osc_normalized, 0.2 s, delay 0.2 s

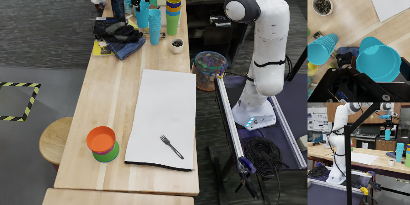R 497 -398 345, 0 0 -100, 62 78 0, 74. Camera 515 693 1012, -4 -60 -80, -100 7 0

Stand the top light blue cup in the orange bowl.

[0.111, 0.296, -0.052, 0.002, 0.005, 0.118, 0.23]
